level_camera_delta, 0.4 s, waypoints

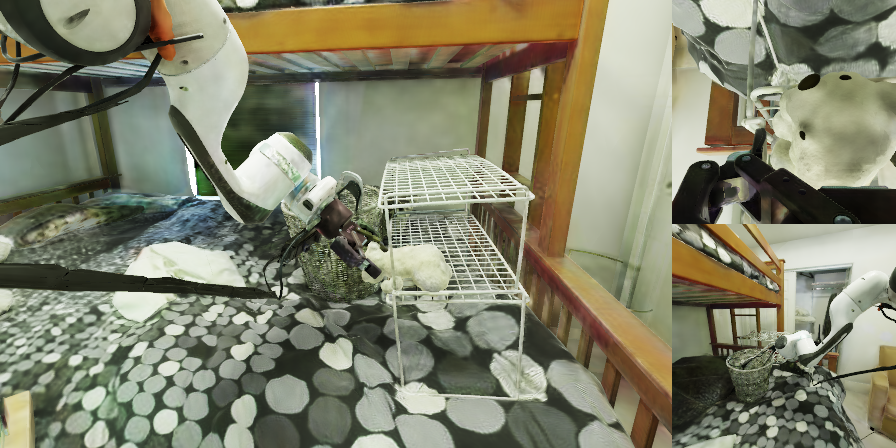R 92 307 687, 72 63 -30, 37 2 93, 88. Camera 505, 0 30 95, 100 1 0

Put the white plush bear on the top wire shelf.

R504506502502499502460
